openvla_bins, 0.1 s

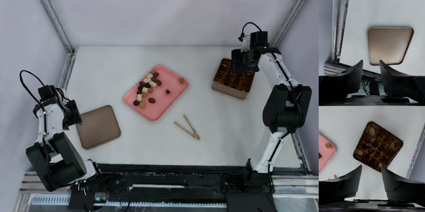R 371 -168 1014, -6 -9 99, 99 -9 5, 58. L -372 78 943, -10 15 98, 92 -36 15, 52. Camera 946, -1 -51 -86

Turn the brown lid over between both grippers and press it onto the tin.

128 128 128 127 128 128 170 127 130 133 129 128 129 114
